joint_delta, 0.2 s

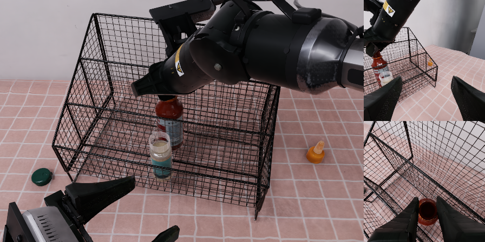R joints 42 110 -90 -19 32 26, 412 42 191, 58 33 -75, 49 -87 -1, 25. L joints -59 63 -6 -12 -47 3, 182 58 202, 64 -75 -15, -76 -65 0, 72. Camera 26 12 510, 69 1 -73, 0 -100 -2

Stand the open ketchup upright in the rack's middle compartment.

R502510500504498494475 L500500500500500500501
